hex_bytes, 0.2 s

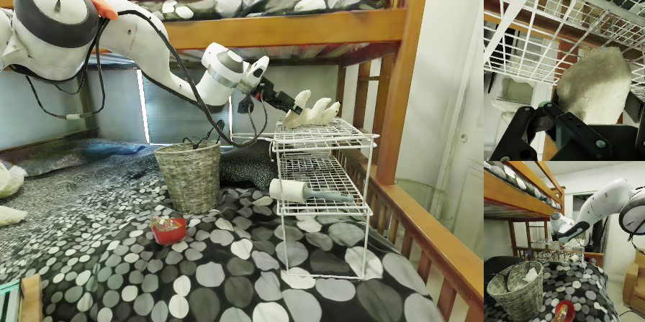R 182 99 864, 83 55 8, -18 13 97, 77. Camera 510, 0 30 95, 100 1 0

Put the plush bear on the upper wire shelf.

8048007FD80080080091F
